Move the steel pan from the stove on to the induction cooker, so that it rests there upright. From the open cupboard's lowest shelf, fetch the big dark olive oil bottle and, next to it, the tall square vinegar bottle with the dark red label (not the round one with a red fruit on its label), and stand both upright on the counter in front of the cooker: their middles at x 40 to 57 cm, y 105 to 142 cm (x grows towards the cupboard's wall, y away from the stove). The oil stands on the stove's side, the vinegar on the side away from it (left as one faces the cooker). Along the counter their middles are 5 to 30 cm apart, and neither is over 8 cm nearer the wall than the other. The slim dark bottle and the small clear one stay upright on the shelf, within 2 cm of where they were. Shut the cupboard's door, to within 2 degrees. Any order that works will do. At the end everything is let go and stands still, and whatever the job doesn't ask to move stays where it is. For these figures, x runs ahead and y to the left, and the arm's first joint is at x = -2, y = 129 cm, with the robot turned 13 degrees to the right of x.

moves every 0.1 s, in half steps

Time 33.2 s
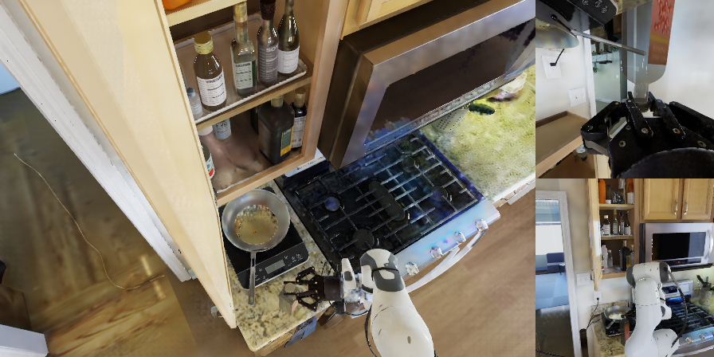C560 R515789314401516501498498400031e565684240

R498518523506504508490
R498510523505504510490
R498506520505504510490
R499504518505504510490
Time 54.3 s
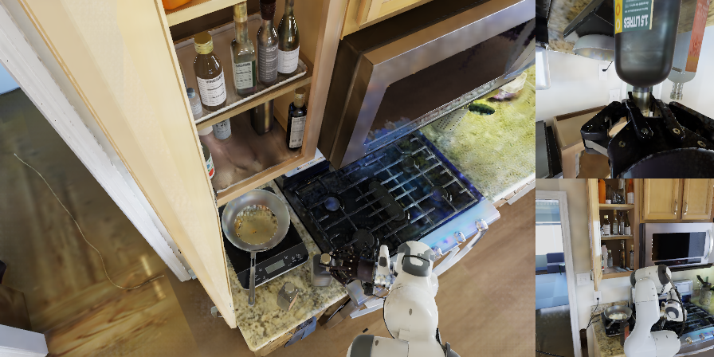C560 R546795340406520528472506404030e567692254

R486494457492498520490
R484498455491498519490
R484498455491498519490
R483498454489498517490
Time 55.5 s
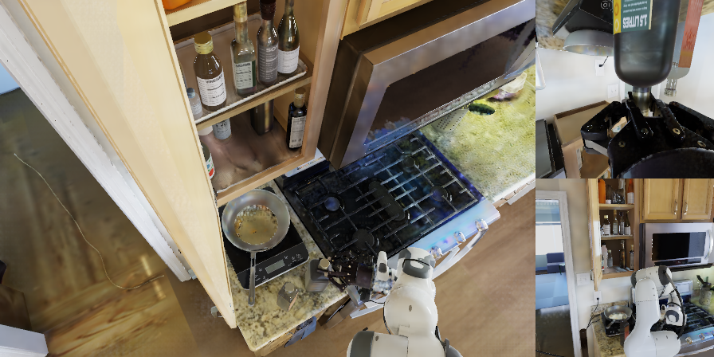C560 R544795335404512527473501404030e568694255

R500496492
R501496496
R503496497
R503496500
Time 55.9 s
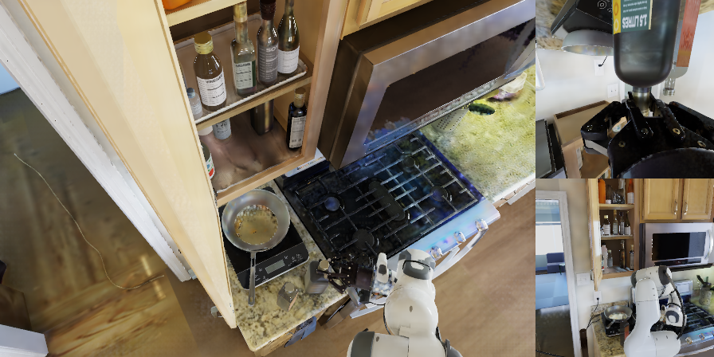C560 R544795334404511527472500404030e568693255

R503496500
R503496503
R503496503
R501496501
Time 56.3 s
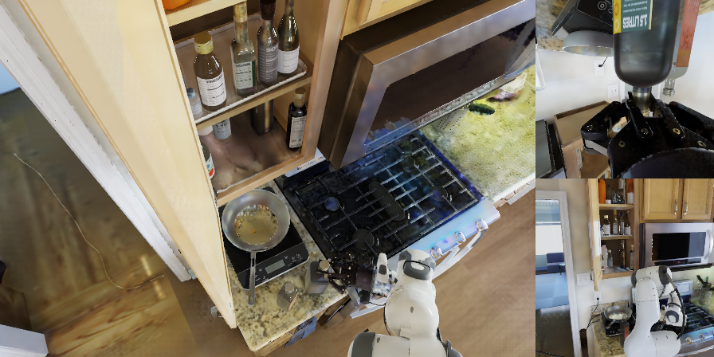C560 R544795334405512528472500404030e568693255

R501496501
R501496501
R500496503
R500496503
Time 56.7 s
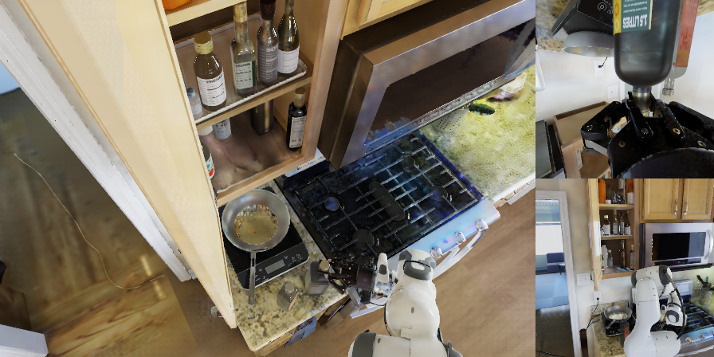C560 R544795334405512527473500404030e568693254

R500496503
R500496503500500500540
R500496503500500500540
R500496503500500500540
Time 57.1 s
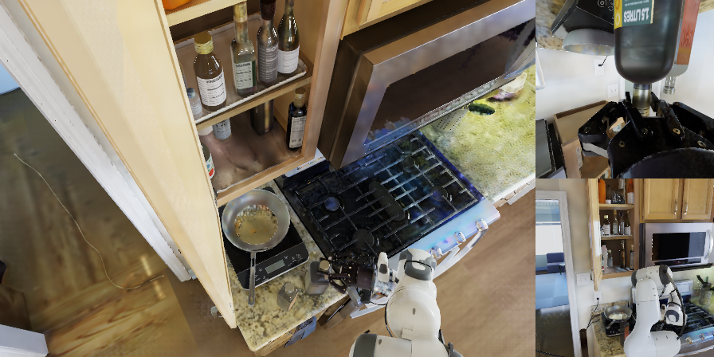C560 R544794334405512527472500404040e569692254

R500506500499500499535
R501522496497498497526
R500530494498498496516
R500530494498498496507
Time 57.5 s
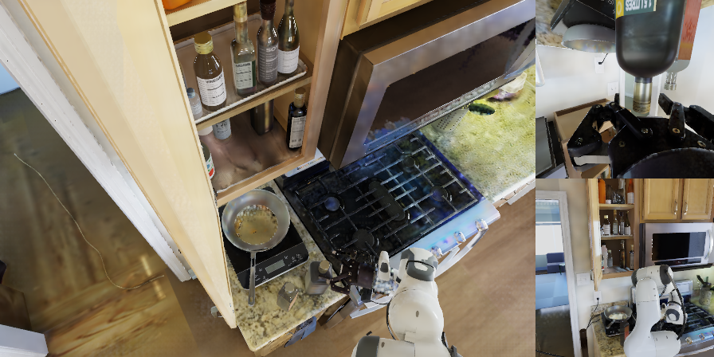C560 R544792335404511527473500404075e569691253

R500526497
R500522500
R499514501
R499506504
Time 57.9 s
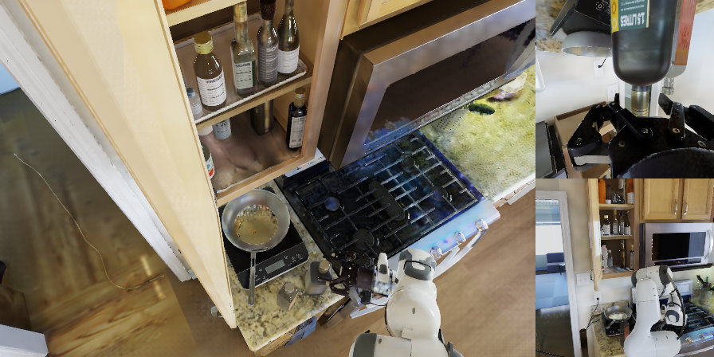C560 R544795334404512527473498404075e569692254

R500500506
R500496506
R500496506
R507474501
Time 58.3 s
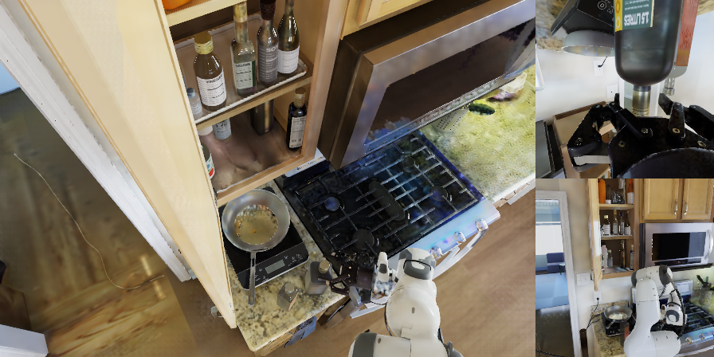C560 R544795334404512527473500404075e569692254

R514450497
R519408488501500499500
R525368476503500497500
R513338463510500493500
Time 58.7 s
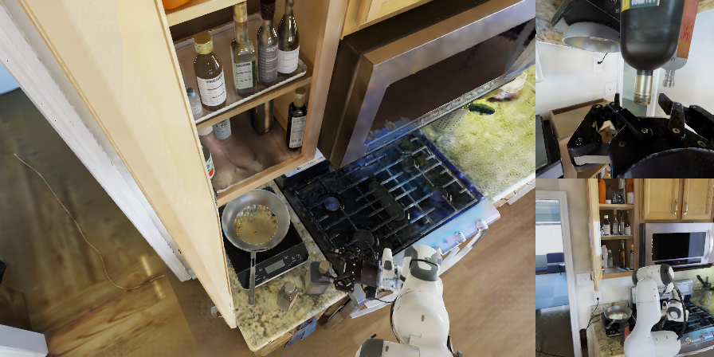C560 R547786335404514525475504403075e571688248

R499324448515500490500
R488364448511502494500
R475368436512502492500
R466374425517500491500
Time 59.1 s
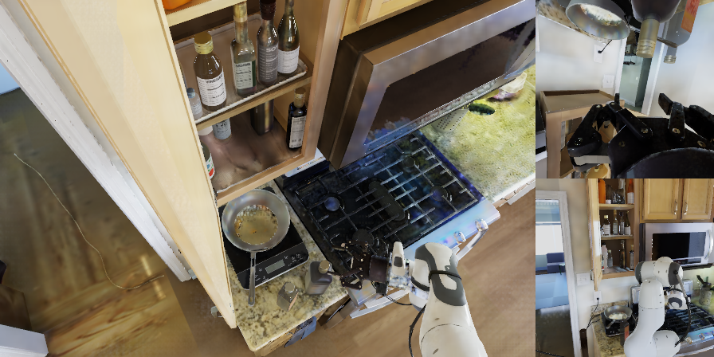C560 R547766331405519525478516404075e578679226

R457366414521498486500
R451352406525498485500
R460384419517500491492
R456388413518502489492
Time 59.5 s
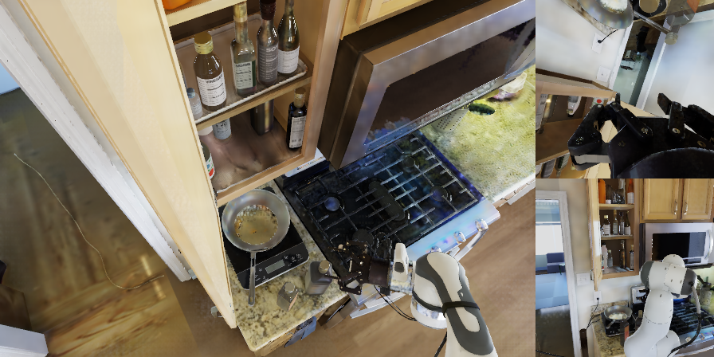C560 R542748324407525526482531407070e587676201

R453396404519504485494
R441398393523504481491
R432390385525506479491
R429394377526510478483
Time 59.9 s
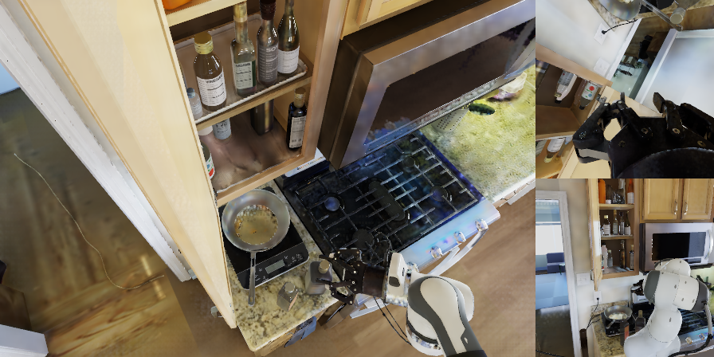C560 R533732314410532531486546412056e591682178

R430404372526512475489
R429416371526514475480
R430424372526516475488
R432430377524518474478
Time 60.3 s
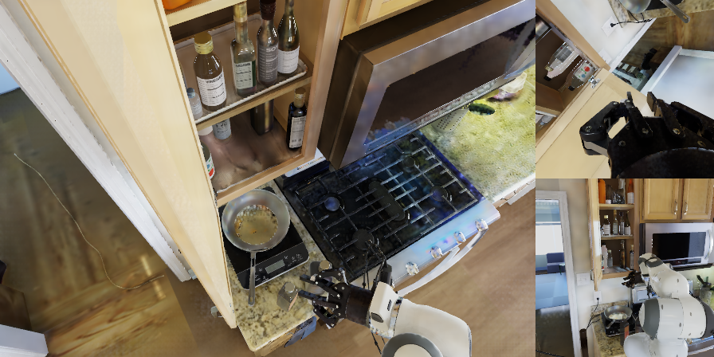C560 R521717300416538539490560421034e591692156

R433434381524518474488
R434436389524520474478
R432438396524520474488
R429440406522522471483
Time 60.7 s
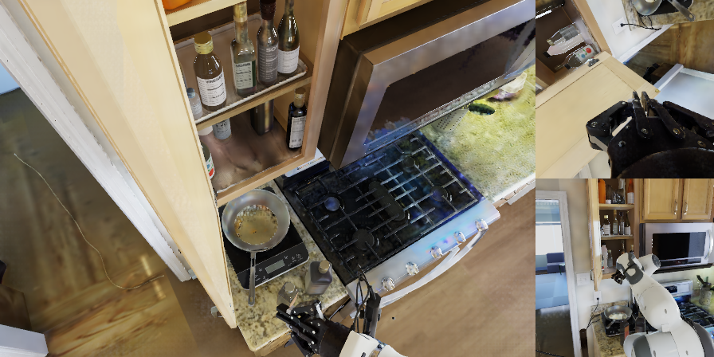C560 R508704283425543551496574433012e587707140

R425438414523524469492
R428442433517526472489
R433448449515526475500
R439456463511524480500
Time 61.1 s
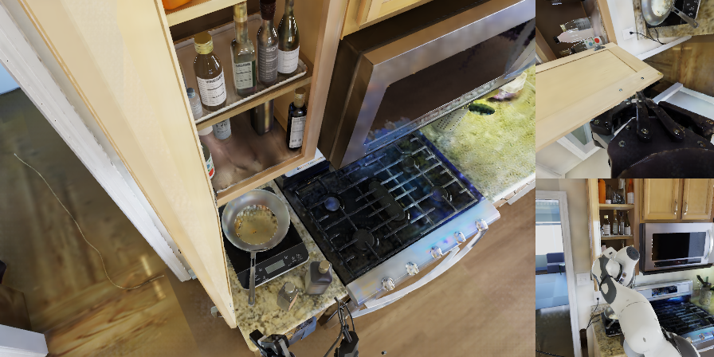C560 R493694269439546564505584445000e578718132

R461472480504520487500
R458476480501520487500
R454474479501520484500
R441468472502522480500
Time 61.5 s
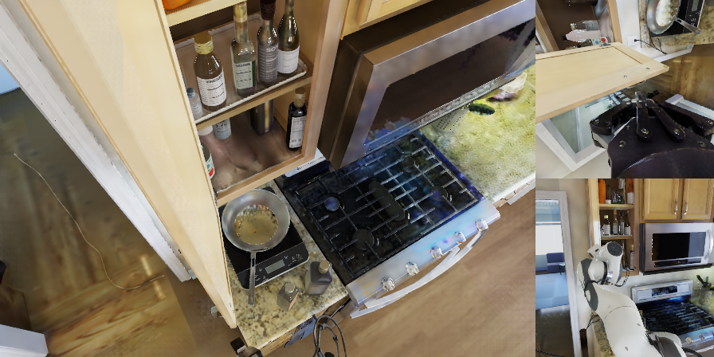C560 R485689265448547571510586450000e570720131

R453474481499520486500
R447472486502524486500
R445470495501526484500
R439468495502528483500
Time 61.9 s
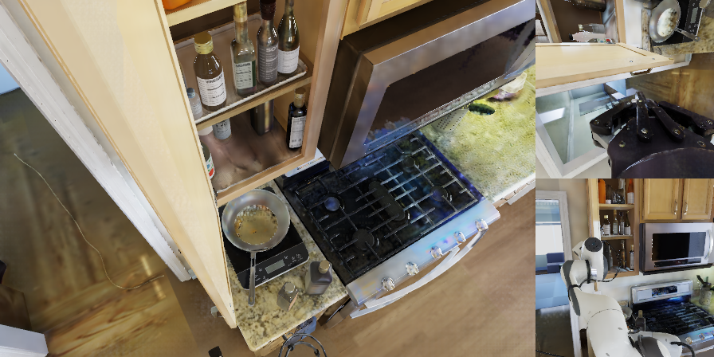C560 R477686262458548577515587453000e562721131

R439470525501532487500
R443472553500536489500
R457478567497534494500
R471484585494532500500
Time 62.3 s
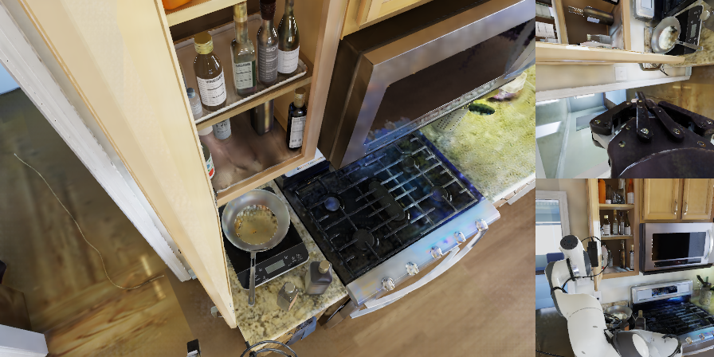C560 R467682266475548584517588455000e546720136

R481486594493530505500
R489490585492526506500
R517492576492522509500
R544492568492520509500
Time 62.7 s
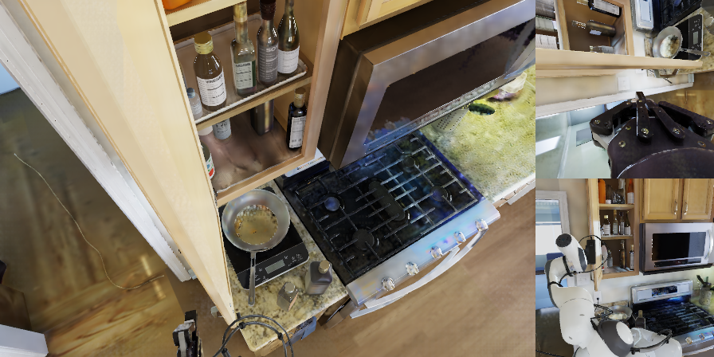C560 R466682279485548586513588454000e536717143

R570492551492514509500
R588492538495508509500
R583494525496504510500
R589498525496500507500
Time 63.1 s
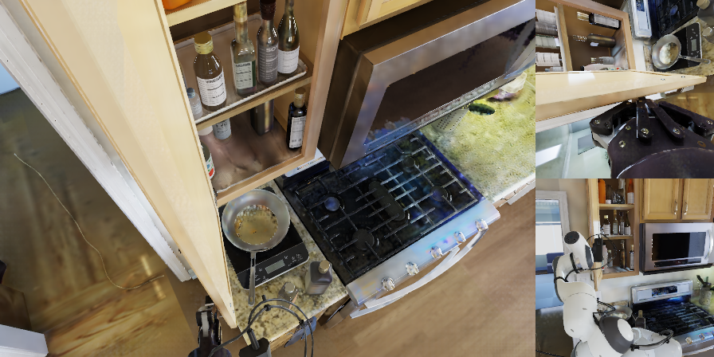C560 R474680285489549587510587452000e536715144

R592504525497496506500
R603504533497496506500
R585506529497496506500
R585508535496496504500
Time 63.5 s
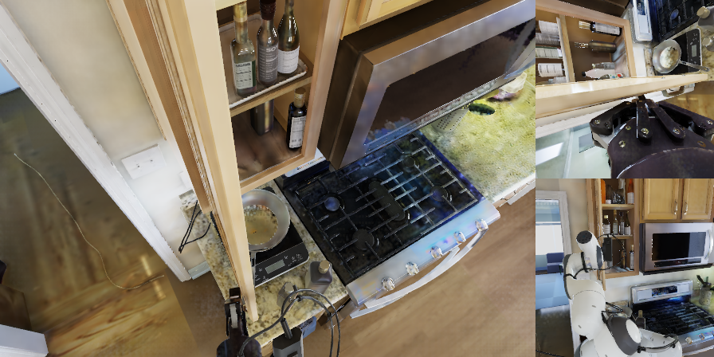C560 R487680289487549586510587452000e541713143

R585508541496496504500
R591508549497496503500
R575508540497496506500
R574508547497496506500
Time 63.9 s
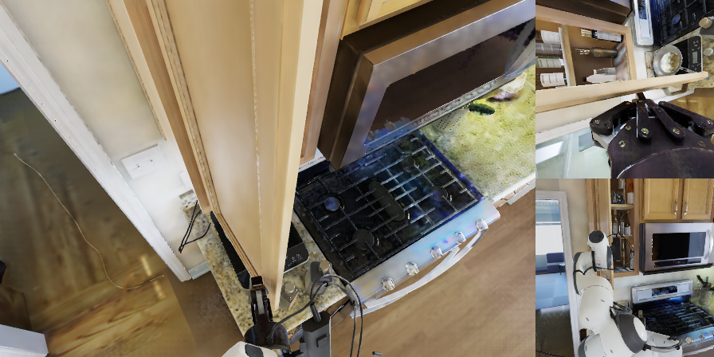C560 R497680294485548586511587453000e545710143

R576508551496496504500
R581508559497494503500
R567508548496496504500
R564510557496496504500
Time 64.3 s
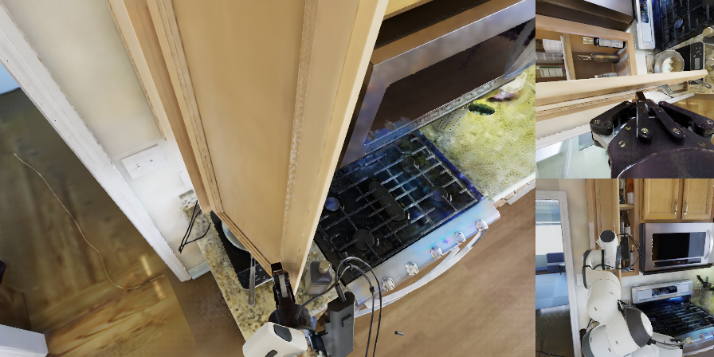C560 R507679301484548586512588453000e548705146

R565510563497496506500
R568510571497494506500
R556512557496496504500
R553512566496494504500
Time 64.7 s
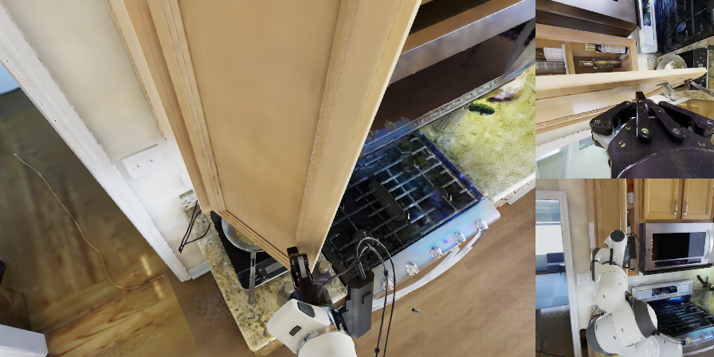C560 R515679310483548586512588454000e551699150

R551510572496494504500
R553510582497494506500
R542510566497496506500
R538508574496494504500
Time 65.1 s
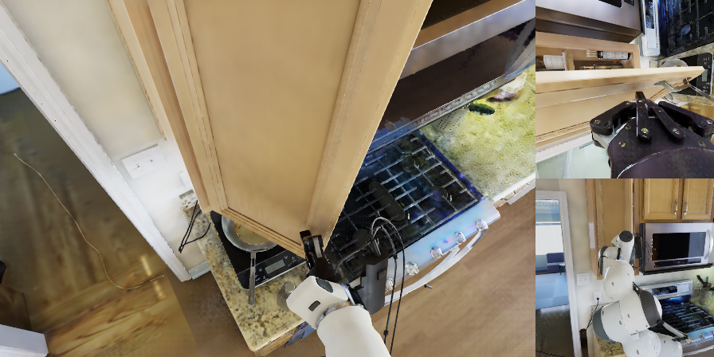C560 R522680319481547586513588454000e554693156

R534506581496494504500
R534502589496494504500
R528502575496494504500
R524502583497494506500
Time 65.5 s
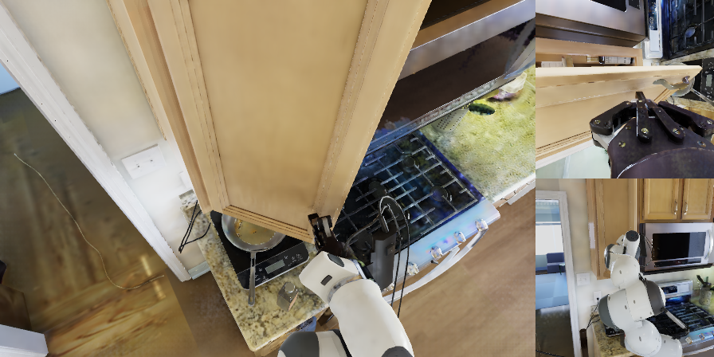C560 R527680330480548586514588454000e556687165

R520502590497494506500
R519502600497494506500
R514504582496494504500
R509504587496494504500
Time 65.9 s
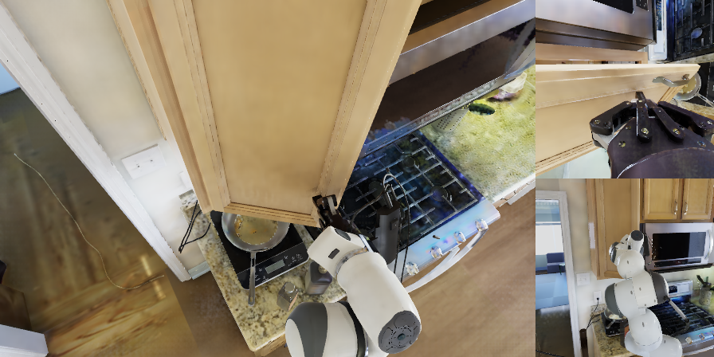C560 R529680341478548585515588455000e559682175

R506502593497494506500
R504502602497494506500
R502502583497496506500
R496504589497496506500
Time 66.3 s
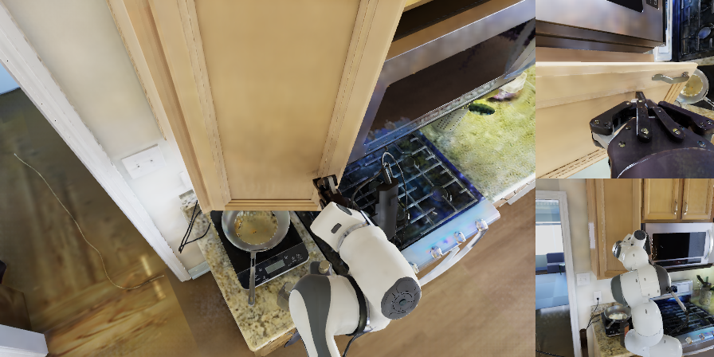C560 R530680351476547585515588455000e561678184

R492504594499494504500
R488502604499494504500
R489504585497494503500
R482504587497496503500
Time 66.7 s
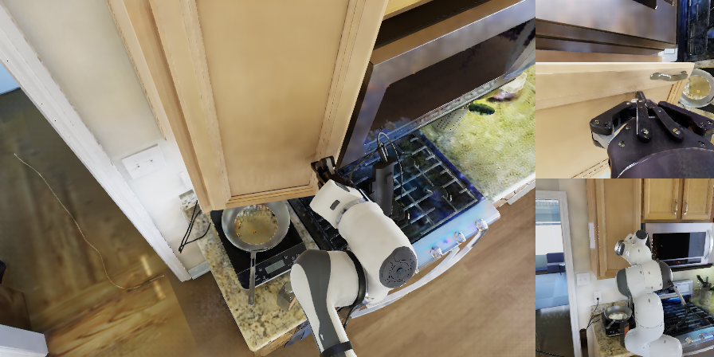C560 R529680363474547584516588455000e563676197

R478504580499496504500
R474502575499496504500
R477502569497498506500
R482504560496500507500
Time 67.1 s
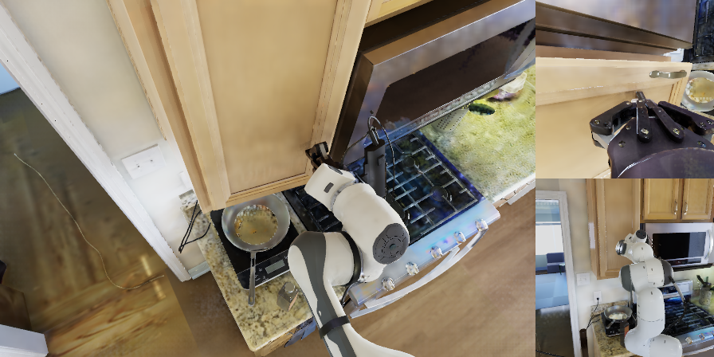C560 R526680372472547584519588457000e565675207

R489504544496502507500
R492504539497502509500
R493504531496502507500
R493504529496502507500
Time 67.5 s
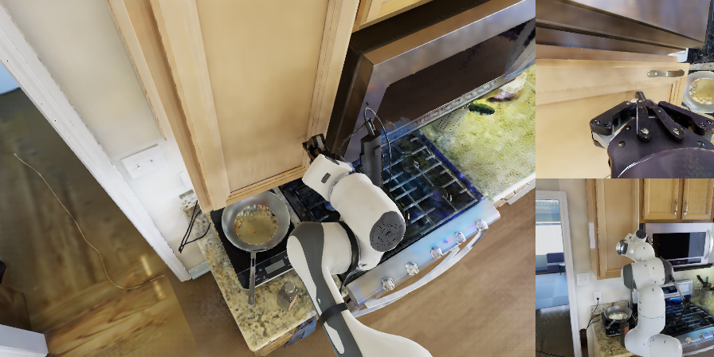C560 R525680377471547584519588457000e566676212

R493506529496502507500
R493508529496504507500
R493510529496504507500
R492510526495504509500
